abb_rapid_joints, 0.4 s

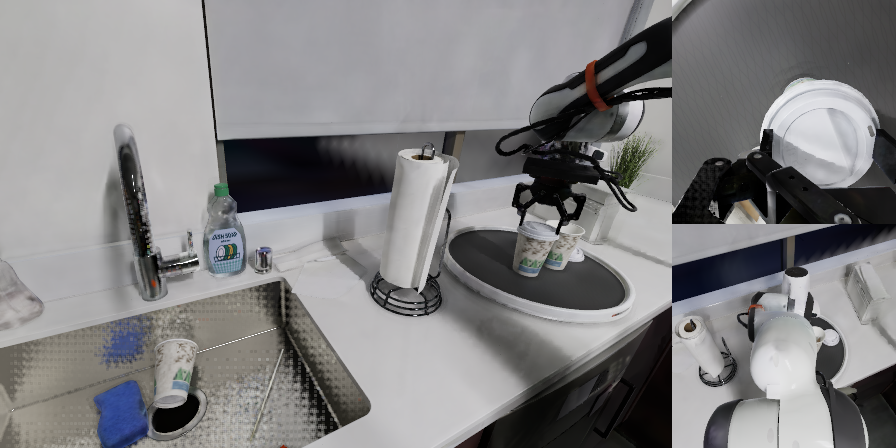R joints 2 23 -21 -102 9 123 36, 612 -186 144, -2 0 -100, 86 51 -2, 70. Camera 125 554 450, 85 -35 -40, -37 -93 5
MoveAbsJ [2.1,23.0,-21.3,-102.5,9.2,123.0,36.0], vmax, fine, tool0;
g_MoveTo 70.1;

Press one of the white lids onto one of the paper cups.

MoveAbsJ [2.3,22.1,-21.3,-104.9,9.7,125.7,35.9], vmax, fine, tool0;
g_MoveTo 30.7;
